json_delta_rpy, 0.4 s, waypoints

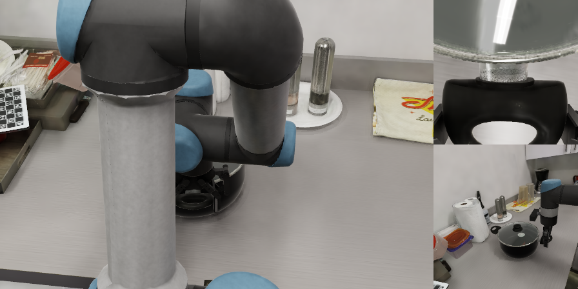R 399 135 94, -1 0 -100, 19 -98 0, 76. Camera -498 -22 940, 79 10 -60, 12 -99 0

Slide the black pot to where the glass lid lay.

{"arm": {"position": {"x": -2.4, "y": 129.6, "z": 0.8}, "rotation": {"roll": 0.1, "pitch": -0.1, "yaw": 0.0}, "grip": 0.43}}
